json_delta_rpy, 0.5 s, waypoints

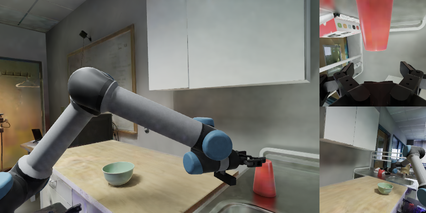R 737 -489 151, 89 -46 -5, 46 89 0, 85. Camera -48 -690 386, 75 66 -4, 66 -75 -2

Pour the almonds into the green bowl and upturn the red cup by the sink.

{"arm": {"position": {"x": -5.1, "y": 2.0, "z": 7.1}, "rotation": {"roll": 0.3, "pitch": 0.2, "yaw": 0.0}, "grip": 0.99}}
